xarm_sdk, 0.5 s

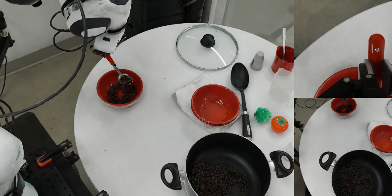R 494 288 147, 2 33 -94, 100 -6 0, 15. Camera 68 -480 1072, 36 46 -81, 79 -62 0
arm.set_servo_cartesian([494.0, 287.7, 147.0, 180.0, -19.5, 86.8])
arm.set_gripper_position(147)

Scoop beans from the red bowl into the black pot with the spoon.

arm.set_servo_cartesian([506.1, 213.3, 172.2, 180.0, -23.1, 83.5])
arm.set_gripper_position(0)
